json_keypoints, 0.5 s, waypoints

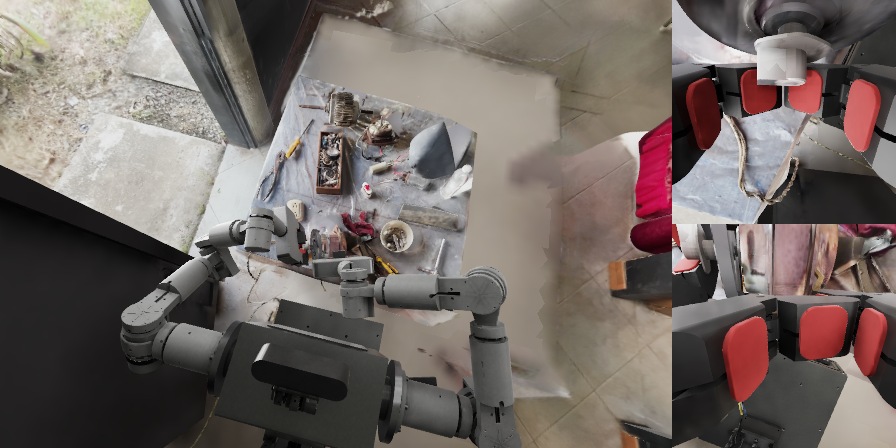R 344 23 137, 22 16 -96, 30 -95 -9, 0. L 375 154 75, 4 -15 -99, -95 -31 1, 1. Camera 128 -36 1303, 30 7 -95, 23 -97 0
{"right": {"points": [317.4, 3.8, 252.3, 340.9, 32.4, 137.7, 347.0, 13.5, 135.9]}, "left": {"points": [369.9, 171.8, 193.7, 365.0, 150.2, 75.3, 385.2, 156.8, 75.1]}}

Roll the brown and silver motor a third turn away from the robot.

{"right": {"points": [318.4, 3.0, 258.3, 341.9, 31.7, 143.8, 348.0, 12.7, 142.0]}, "left": {"points": [364.8, 167.2, 194.2, 360.5, 145.7, 75.8, 379.5, 152.0, 75.7]}}
